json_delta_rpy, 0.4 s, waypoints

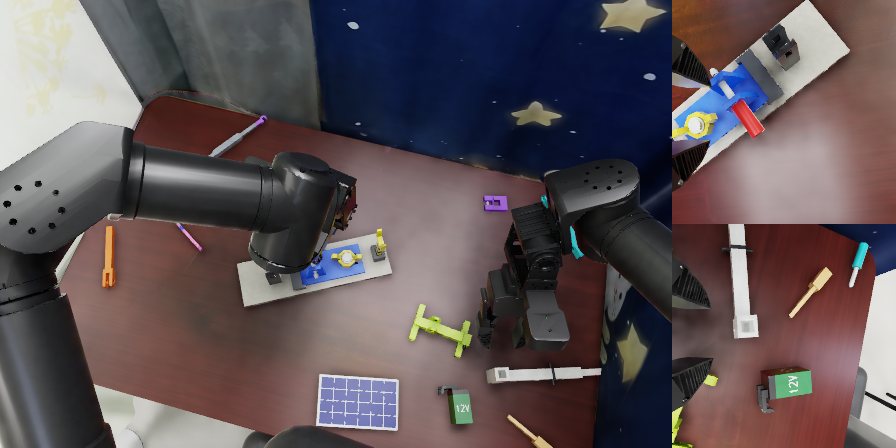R 345 -215 96, -41 -14 -90, -25 97 -3, 40. L 426 113 112, 0 -1 -100, 98 -19 0, 45. Camera 148 14 969, 35 9 -93, 26 -97 0

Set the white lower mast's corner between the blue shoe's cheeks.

{"right": {"position": {"x": -15.1, "y": -12.2, "z": -6.0}, "rotation": {"roll": 2.6, "pitch": -2.8, "yaw": 2.9}, "grip": 0.44}, "left": {"position": {"x": -0.1, "y": -0.1, "z": 0.0}, "rotation": {"roll": 0.0, "pitch": -0.1, "yaw": 0.0}, "grip": 0.48}}
